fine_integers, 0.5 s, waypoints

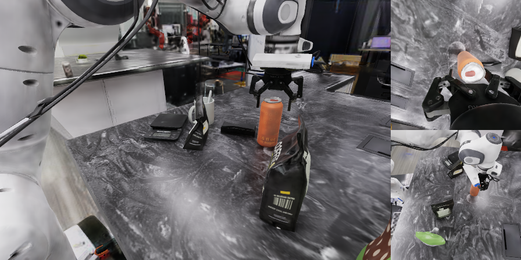R 656 -122 125, 1 0 -100, -30 95 0, 88. Camera 21 -360 377, 66 60 -45, 66 -75 -3
65601,-12184,12486,-4788,30914,26,8780

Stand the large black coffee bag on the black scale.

64848,-12842,19486,-4812,30944,14,8778
